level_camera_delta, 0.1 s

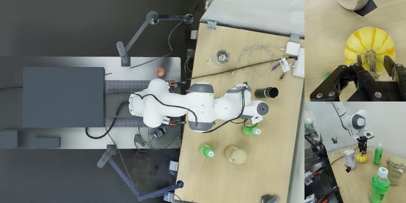R 609 1904 -12, -3 100 2, 35 -1 94, 46. Camera 2013, 3 100 1, 100 -3 0

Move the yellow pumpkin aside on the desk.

R503514501497501497500
